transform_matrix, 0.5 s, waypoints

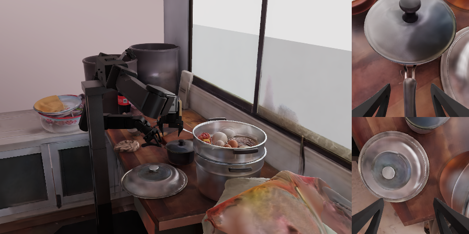R 216 -285 276, 6 23 -97, 92 -39 -4, 72. L 246 -3 104, 58 -35 -74, -52 -86 0, 59. Camera -326 -1710 923, 35 87 -34, 93 -37 0
right matrix: 0.384 0.921 0.058 0.216 0.893 -0.387 0.230 -0.285 0.234 -0.037 -0.971 0.276; gripper: 0.072
left matrix: 0.628 -0.517 0.582 0.246 -0.382 -0.856 -0.348 -0.003 0.678 -0.004 -0.735 0.104; gripper: 0.059

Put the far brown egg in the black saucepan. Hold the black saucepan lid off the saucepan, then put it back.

right matrix: 0.527 0.841 0.122 0.290 0.820 -0.541 0.187 -0.355 0.223 0.001 -0.975 0.342; gripper: 0.073
left matrix: 0.574 -0.690 0.440 0.318 -0.560 -0.724 -0.403 -0.034 0.597 -0.015 -0.802 0.162; gripper: 0.060
